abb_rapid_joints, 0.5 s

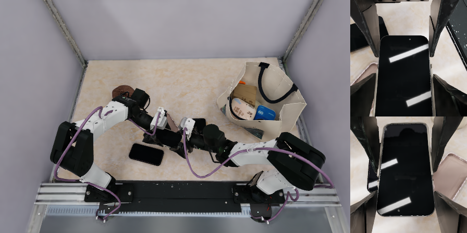R joints 53 83 24 46 -16 -3, 194 29 119, 33 92 -23, 94 -35 -4, 74. L joints -25 90 60 -50 60 80, 208 70 129, -30 -82 -48, -94 35 0, 75. Camera -163 -5 955, 49 4 -87, 1 -100 -4
T_ROB_R: MoveAbsJ [53.3,82.5,23.7,45.6,-16.2,-2.7], vmax, fine, tool0;
T_ROB_R: g_MoveTo 73.7;
T_ROB_L: MoveAbsJ [-24.6,90.5,59.6,-50.1,60.4,80.0], vmax, fine, tool0;
T_ROB_L: g_MoveTo 75.3;

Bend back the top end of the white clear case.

T_ROB_R: MoveAbsJ [53.2,82.8,23.2,47.2,-17.1,-2.3], vmax, fine, tool0;
T_ROB_R: g_MoveTo 62.8;
T_ROB_L: MoveAbsJ [-24.7,90.4,59.7,-50.6,61.0,78.9], vmax, fine, tool0;
T_ROB_L: g_MoveTo 59.7;
